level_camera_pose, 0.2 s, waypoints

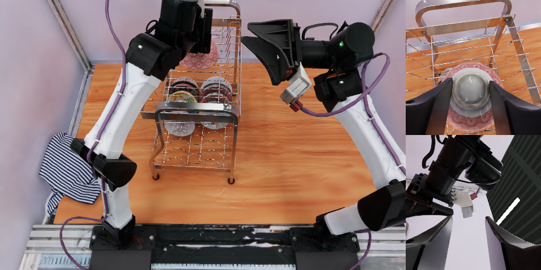R 85 423 486, -99 -13 -5, 14 -94 -31, 41. L -30 531 617, 24 37 90, 97 -1 -25, 50. Camera 962, -2 86 51, 100 3 0
R521606371401487495514406469041 L493633404524537590597499475050

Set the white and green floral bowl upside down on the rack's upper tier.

R521605371401487495514406468042 L492631405520535592598500479008
